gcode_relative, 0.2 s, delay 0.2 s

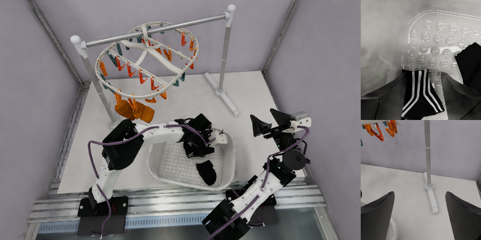R 219 -332 309, 93 27 25, 28 -96 0, 73. L 229 -133 30, 2 -54 -84, -100 5 -6, 51. Camera -174 -26 881, 56 -1 -83, -5 -100 -3

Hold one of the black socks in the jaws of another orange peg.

T1 G91 G1 X0.0 Y0.0 Z0.0 A0.0 B0.0 C0.0 S73.6
T2 G91 G1 X0.2 Y0.0 Z0.3 A0.0 B0.0 C0.0 S52.3
